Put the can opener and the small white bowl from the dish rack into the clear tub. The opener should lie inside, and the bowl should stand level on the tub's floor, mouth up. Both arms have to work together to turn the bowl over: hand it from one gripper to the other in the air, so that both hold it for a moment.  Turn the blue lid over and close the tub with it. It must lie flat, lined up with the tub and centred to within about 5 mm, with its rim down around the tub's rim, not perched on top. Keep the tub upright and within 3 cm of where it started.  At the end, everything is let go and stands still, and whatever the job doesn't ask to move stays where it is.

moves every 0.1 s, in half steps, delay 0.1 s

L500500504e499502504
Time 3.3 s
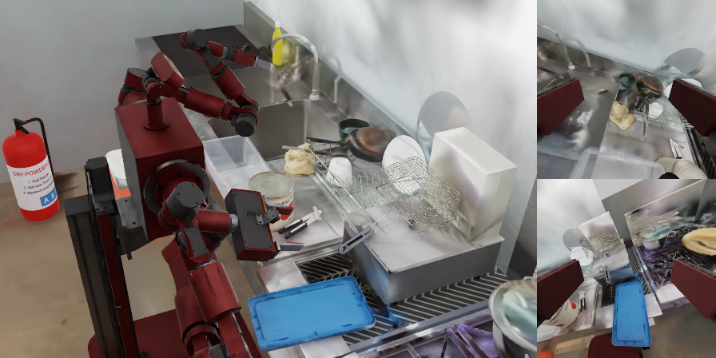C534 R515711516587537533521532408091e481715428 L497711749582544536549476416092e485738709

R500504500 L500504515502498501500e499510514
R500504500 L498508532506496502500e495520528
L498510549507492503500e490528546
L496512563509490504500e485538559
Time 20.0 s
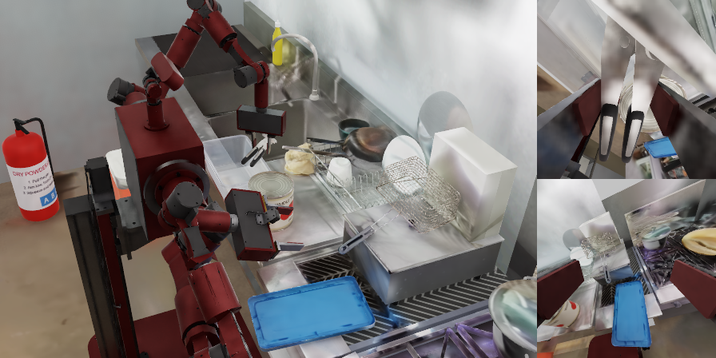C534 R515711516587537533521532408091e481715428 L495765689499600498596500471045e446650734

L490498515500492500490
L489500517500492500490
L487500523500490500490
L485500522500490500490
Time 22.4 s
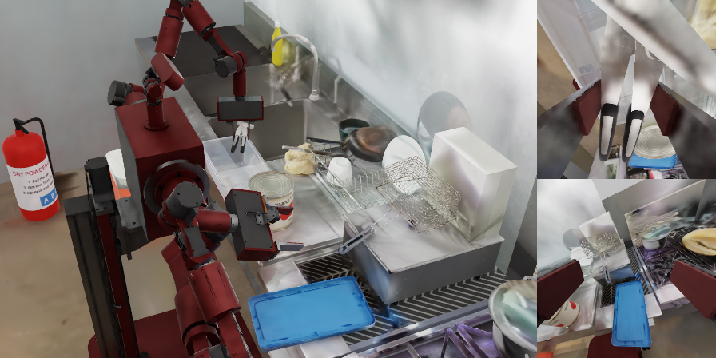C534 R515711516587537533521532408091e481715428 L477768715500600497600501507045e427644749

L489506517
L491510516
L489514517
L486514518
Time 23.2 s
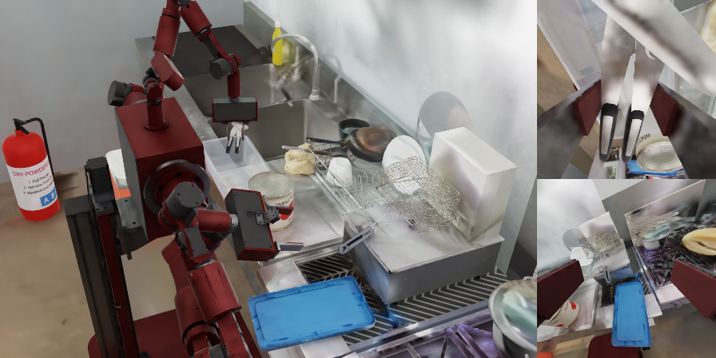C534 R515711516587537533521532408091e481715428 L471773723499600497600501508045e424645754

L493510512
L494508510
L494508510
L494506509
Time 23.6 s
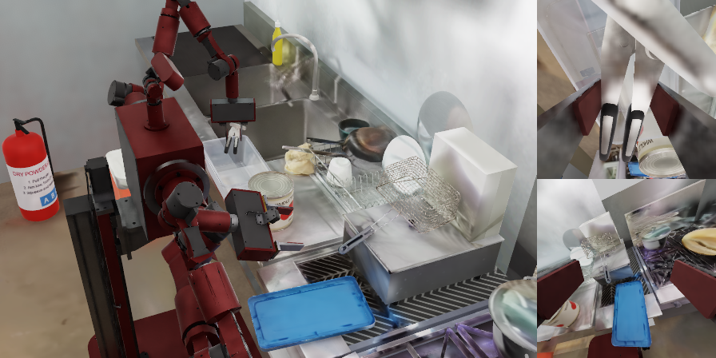C534 R515711516587537533521532408091e481715428 L470775725499600497600501508045e423645755

L495506507
L495506507
L495504507
L496504505
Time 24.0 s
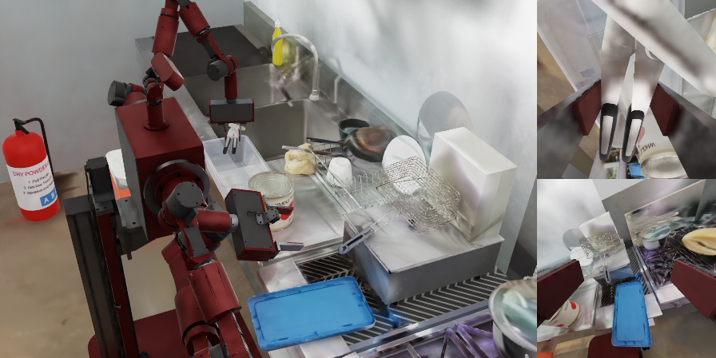C534 R515711516587537533521532408091e481715428 L469776727499600497600501508045e423646756

L498504506
L498504506
L496504505
L497502503
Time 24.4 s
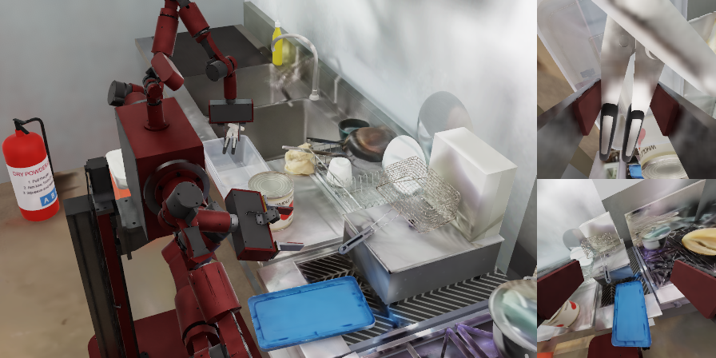C534 R515711516587537533521532408091e481715428 L468777728499600497600501508045e422646757

L499502504
L499502504
L497502503
L497504503
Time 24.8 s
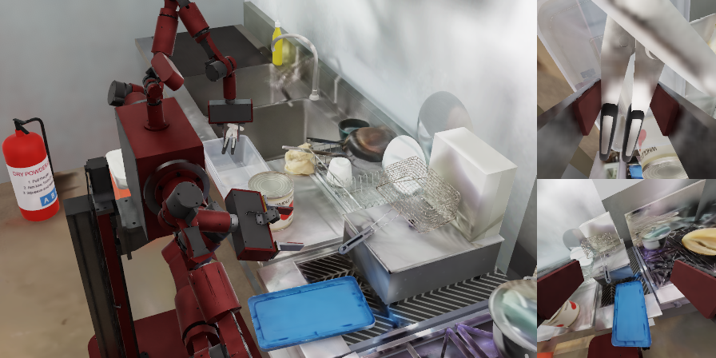C534 R515711516587537533521532408091e481715428 L467777729499600497600501508045e422646757

L499504504
L499502504
L499502504
L499502504
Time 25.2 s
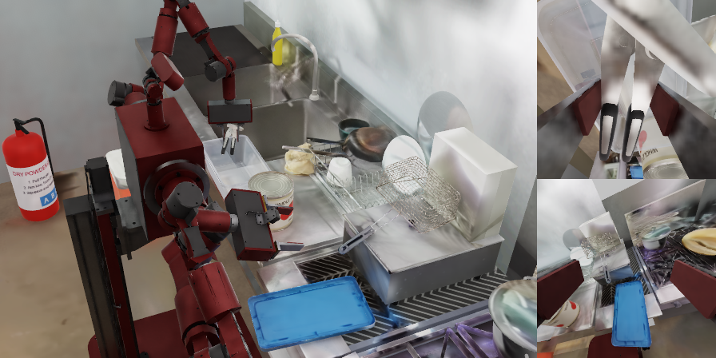C534 R515711516587537533521532408091e481715428 L467778729499600497600501508045e422646758

L497502503
L497502503
hold
hold
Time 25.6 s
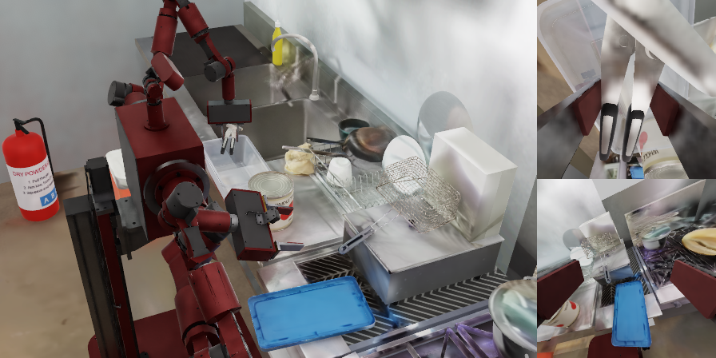C534 R515711516587537533521532408091e481715428 L466779730499600497600501508045e422646758

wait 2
L500512500500498500490
L500524500
L498530499
L498522499501498498490
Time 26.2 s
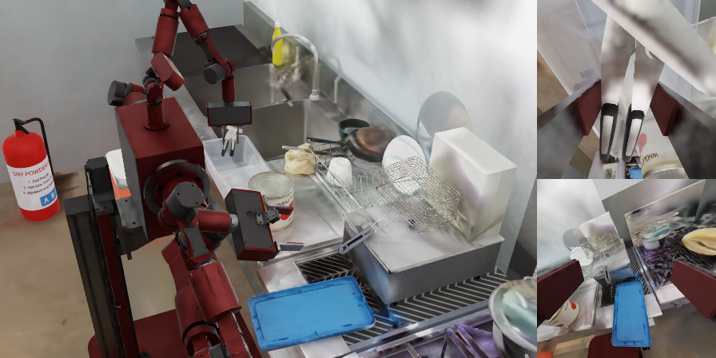C534 R515711516587537533521532408091e481715428 L467781730500600497600500509045e424647758

L500520500
L500526500
L500528500
L498528499
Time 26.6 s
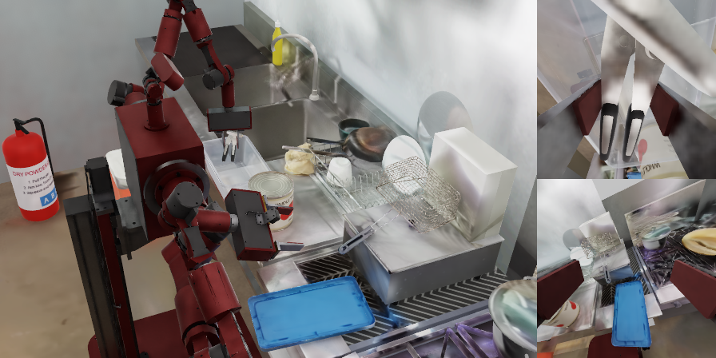C534 R515711516587537533521532408091e481715428 L467787730501600497600499510045e429647755

L498528499
L498530499
L500528500
L500522500
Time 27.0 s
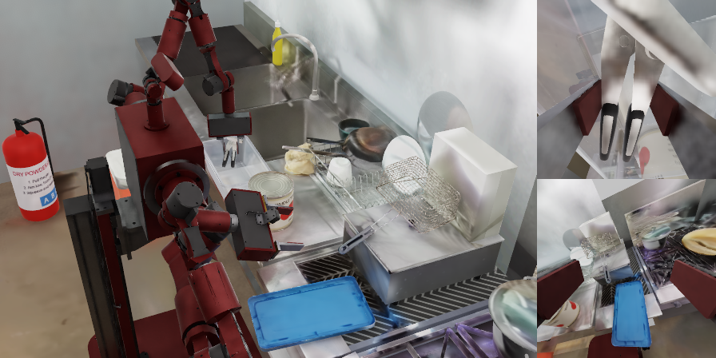C534 R515711516587537533521532408091e481715428 L467793730501600497600499510045e436649751

L498522499
L498526499
L499528502
L499528502
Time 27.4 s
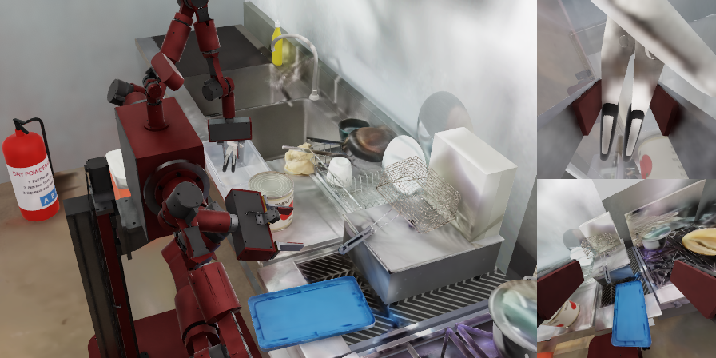C534 R515711516587537533521532408091e481715428 L467798730501600497600499509045e442650745

L498528499
L498528499
L497528501
L499522502
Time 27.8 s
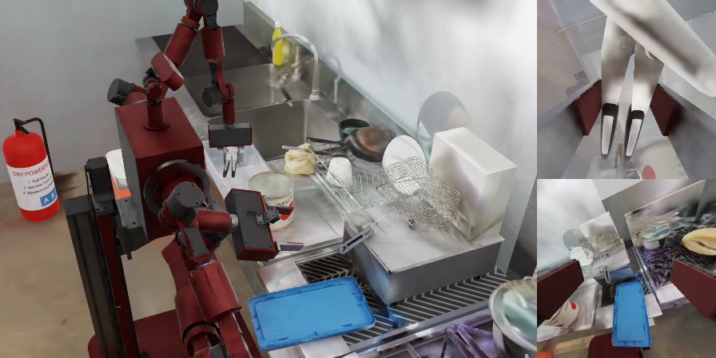C534 R515711516587537533521532408091e481715428 L467804730501600497600499509045e451653738

L500522500
L500526500
L497528501
L498528499
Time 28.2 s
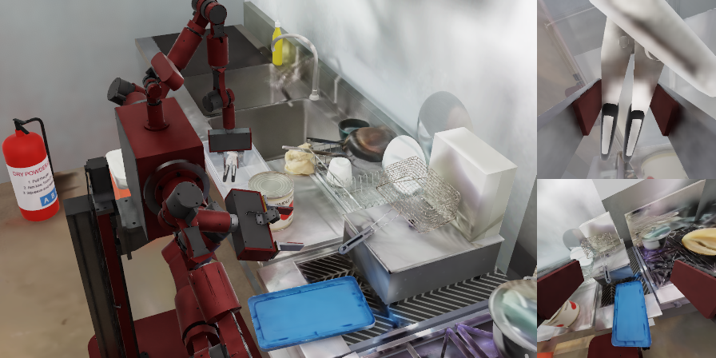C534 R515711516587537533521532408091e481715428 L466809729501600497600499509044e458657731

L498526499
L497524501e524526488
L500524500e523526492
L500518500
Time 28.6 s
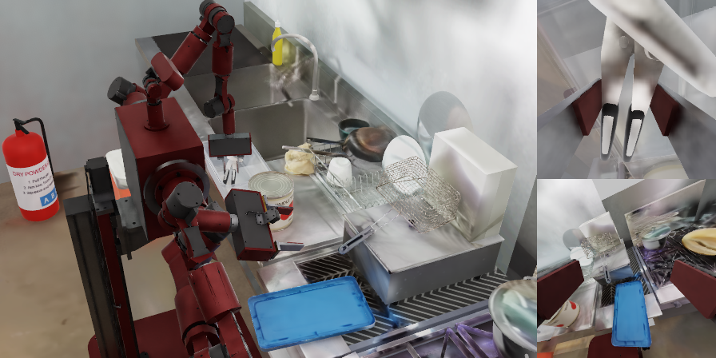C534 R515711516587537533521532408091e481715428 L466814730501600497600499509044e464662725

L498512499
L500504500500498500518
L500500500500498500518
L500500500500500500512
